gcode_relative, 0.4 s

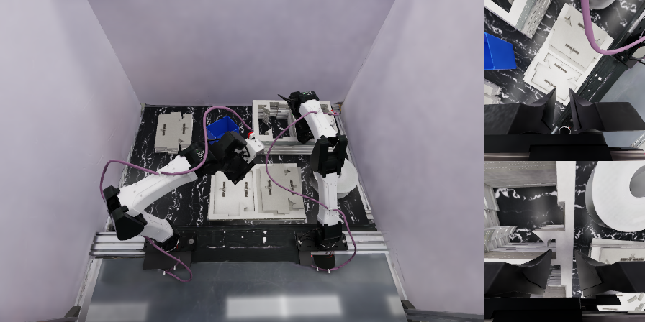R 453 -275 123, 4 -52 -85, -100 0 -5, 54. L 191 26 248, 36 -52 -78, -83 -56 0, 30. Camera -191 35 956, 52 -2 -85, 0 -100 2

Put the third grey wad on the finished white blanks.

T1 G91 G1 X-27.0 Y0.6 Z22.7 A0.4 B-2.2 C18.6 S60.4
T2 G91 G1 X0.0 Y0.0 Z0.0 A0.0 B0.0 C0.0 S30.0
